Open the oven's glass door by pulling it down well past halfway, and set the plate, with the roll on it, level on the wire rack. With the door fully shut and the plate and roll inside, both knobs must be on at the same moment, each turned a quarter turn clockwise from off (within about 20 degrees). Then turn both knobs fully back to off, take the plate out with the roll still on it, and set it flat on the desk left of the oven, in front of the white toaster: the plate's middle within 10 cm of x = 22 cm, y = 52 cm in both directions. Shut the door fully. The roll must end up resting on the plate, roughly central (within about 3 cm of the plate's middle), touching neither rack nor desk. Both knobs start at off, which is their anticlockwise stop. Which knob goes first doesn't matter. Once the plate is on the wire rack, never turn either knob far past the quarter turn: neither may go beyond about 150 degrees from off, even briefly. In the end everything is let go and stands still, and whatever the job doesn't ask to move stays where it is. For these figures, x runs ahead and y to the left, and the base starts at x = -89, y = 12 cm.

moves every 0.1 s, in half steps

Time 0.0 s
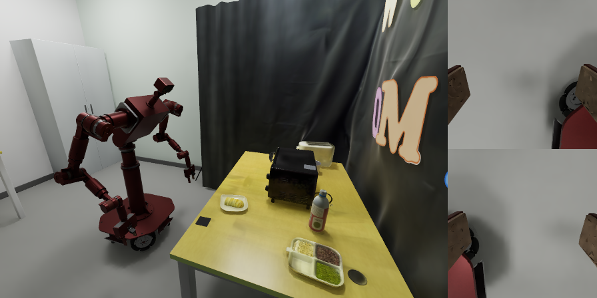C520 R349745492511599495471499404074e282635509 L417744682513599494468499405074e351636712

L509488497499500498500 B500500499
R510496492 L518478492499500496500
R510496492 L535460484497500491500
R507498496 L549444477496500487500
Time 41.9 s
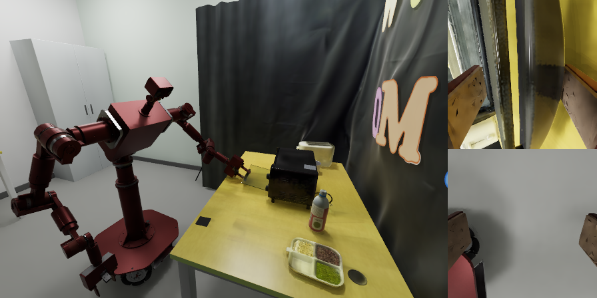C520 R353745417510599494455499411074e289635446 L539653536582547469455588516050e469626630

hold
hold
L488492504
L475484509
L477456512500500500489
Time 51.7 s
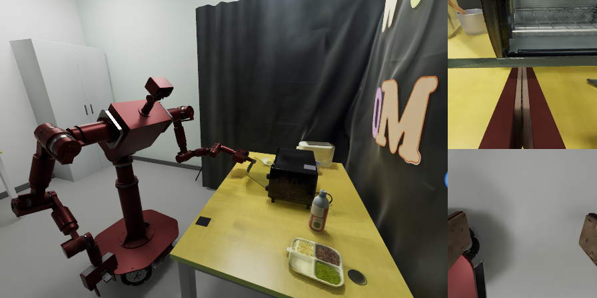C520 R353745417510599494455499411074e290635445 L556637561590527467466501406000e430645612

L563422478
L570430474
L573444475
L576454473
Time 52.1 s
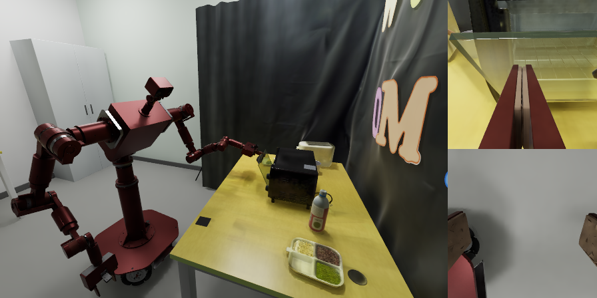C520 R353745417510599494455499411074e290635445 L571623555591527467466500406000e450641608

L567470476
L557480479
L539486484
L524494490
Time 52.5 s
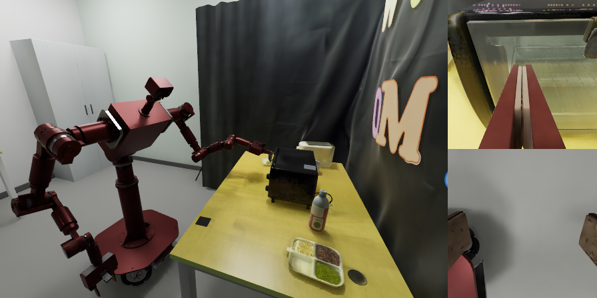C520 R353745417510599494455499411074e290635446 L581620551591527467466501406000e460637604

L512496496
hold
hold
hold
L486498496500500500514
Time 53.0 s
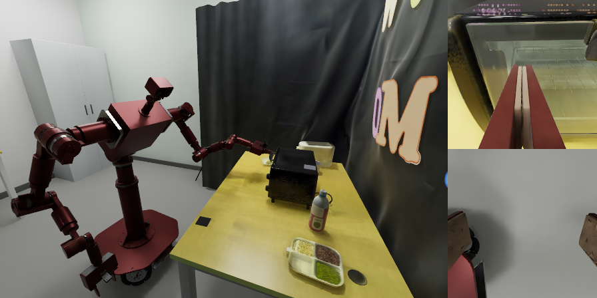C520 R353745417510599494455499411074e290635446 L582619551591526467466501406004e460637603

L473498492500500500509
L450496488500500500527
L429494481500500500527
L423496479498500501536
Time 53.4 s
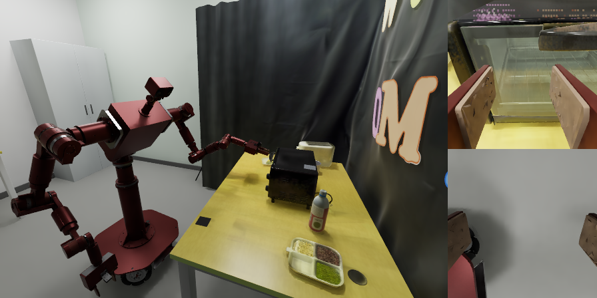C520 R353745417510599494455499411074e290635446 L570617548591526467466501406049e454640601

L423496478498500501530
L442498485500500500513
L461498491500500500507
L482500496
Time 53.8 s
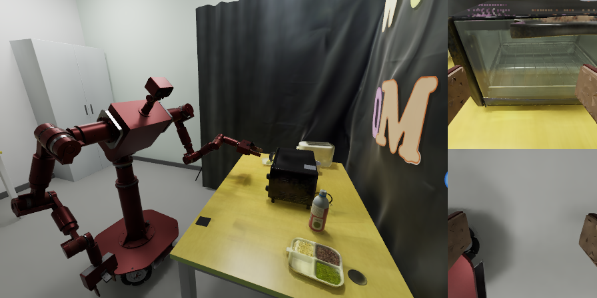C520 R353745417510599494455499411074e290635446 L560616545591526467466501406073e446642599

L496502497
hold
hold
hold
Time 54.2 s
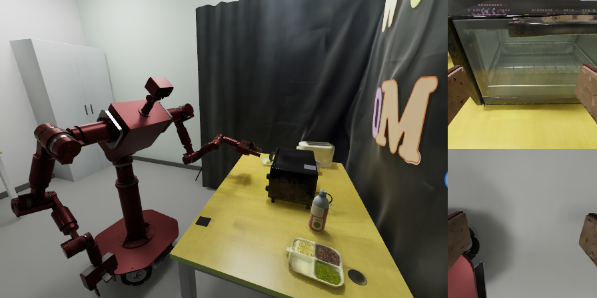C520 R353745417510599494455499411074e290635446 L559616545591526467466500406073e445642599

hold
hold
hold
hold
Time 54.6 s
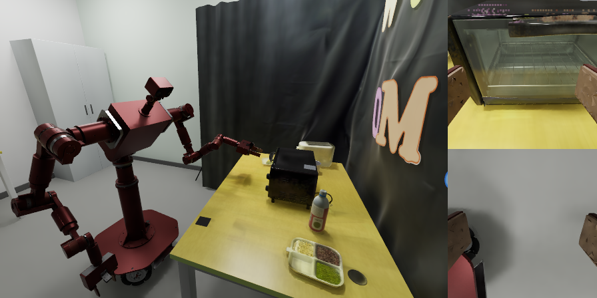C520 R353745417510599494455499411074e290635446 L559616545591526467466500406073e445642599

hold
hold
hold
hold
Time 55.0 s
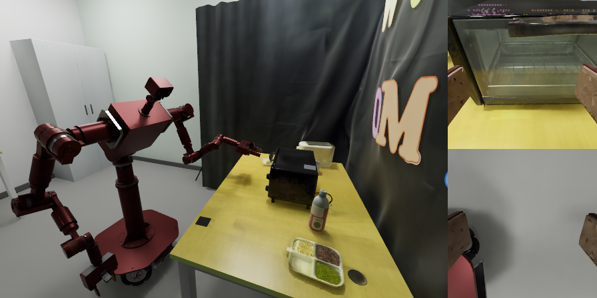C520 R353745417510599494455499411074e290635446 L559616545591526467466500406073e445642599

done
